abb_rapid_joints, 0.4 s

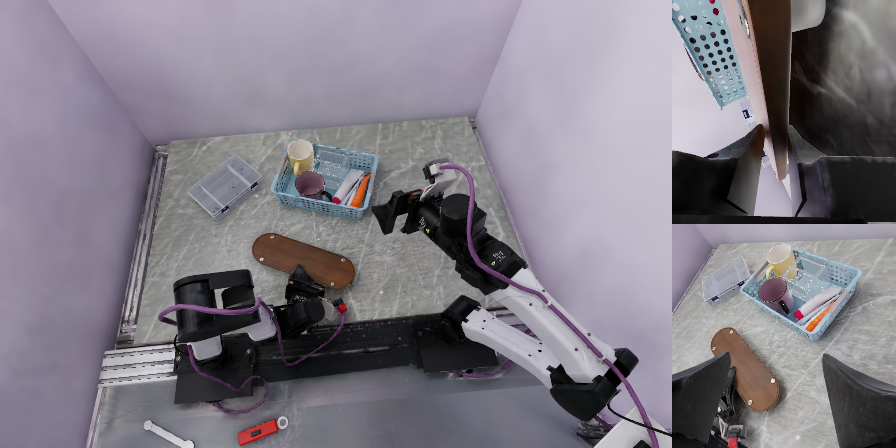R joints 34 40 45 -21 7 20, 238 -154 291, 87 43 -26, 35 -89 -30, 88. L joints -78 105 16 46 -50 58, 199 80 24, 84 -31 -43, -39 20 -90, 24. Camera -148 -1 940, 47 -3 -88, -10 -100 -2
T_ROB_R: MoveAbsJ [34.2,40.1,45.4,-21.0,7.4,20.4], vmax, fine, tool0;
T_ROB_R: g_MoveTo 88.4;
T_ROB_L: MoveAbsJ [-78.0,105.3,16.3,46.4,-49.6,58.3], vmax, fine, tool0;
T_ROB_L: g_MoveTo 23.5;

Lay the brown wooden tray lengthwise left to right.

T_ROB_L: MoveAbsJ [-77.6,92.2,19.0,23.8,-49.5,55.9], vmax, fine, tool0;
T_ROB_L: g_MoveTo 0.0;
